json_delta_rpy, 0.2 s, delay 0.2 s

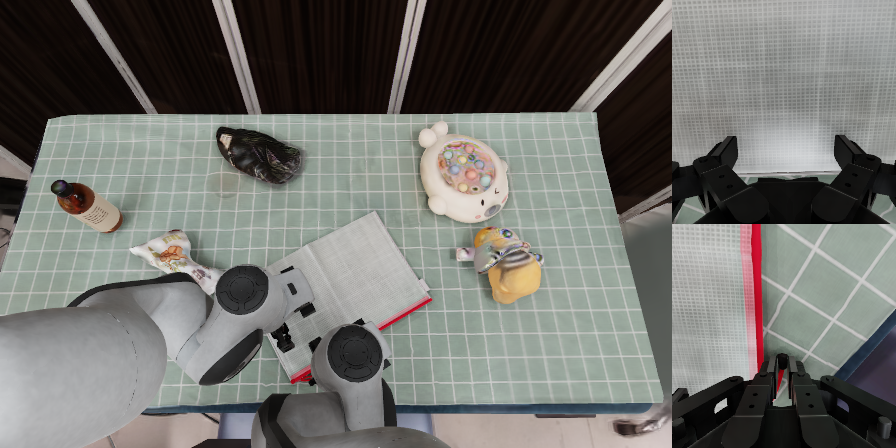R 249 -34 28, -7 12 -99, -85 -52 0, 9. L 356 75 13, 0 0 -100, -88 -47 0, 85. Camera 251 -48 872, 35 0 -94, 0 -100 0

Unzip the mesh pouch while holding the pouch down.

{"right": {"position": {"x": 6.9, "y": -11.8, "z": 1.7}, "grip": 0.00}, "left": {"position": {"x": 0.4, "y": -0.3, "z": -0.1}}}
